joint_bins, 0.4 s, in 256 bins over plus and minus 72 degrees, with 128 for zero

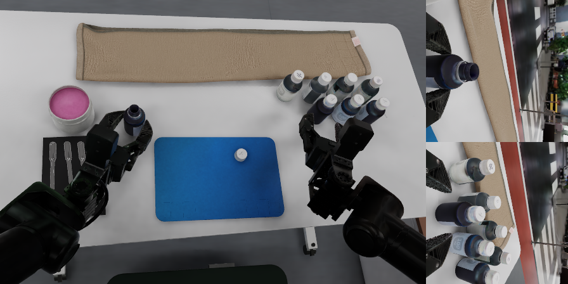R joints -11 -31 47 -94 -51 -3 -61, 509 -237 83, 82 -34 -46, -38 -93 0, 60. L joints -39 48 -93 -72 64 -31 12, 527 209 46, 84 -39 -38, -42 -91 0, 48. Camera 147 209 855, 36 -20 -91, -8 -98 18

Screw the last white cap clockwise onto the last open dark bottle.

128 128 128 128 128 128 128 164 125 123 127 119 124 135 141 82
